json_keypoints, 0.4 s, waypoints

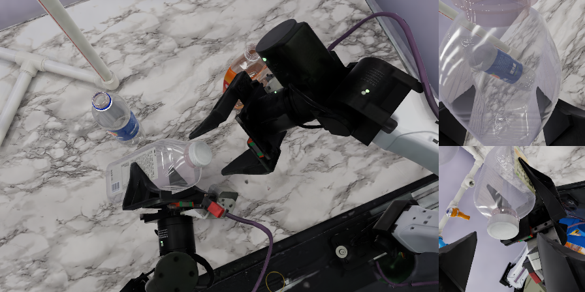R 252 -47 244, 18 70 -69, -81 -30 -51, 74. L 275 53 158, 96 -29 -6, -24 -64 -73, 77. Camera 135 -3 777, 22 -10 -97, -41 -91 0
{"right": {"points": [231.0, -131.2, 326.3, 290.2, -32.9, 267.6, 214.6, -60.5, 219.8]}, "left": {"points": [160.7, 87.7, 165.7, 263.9, 22.3, 123.0, 286.9, 84.0, 193.8]}}

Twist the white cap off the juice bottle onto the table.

{"right": {"points": [234.7, -123.8, 322.0, 289.8, -26.3, 261.7, 222.2, -51.3, 218.2]}, "left": {"points": [160.8, 88.0, 165.5, 268.7, 35.3, 138.0, 282.1, 71.1, 178.4]}}
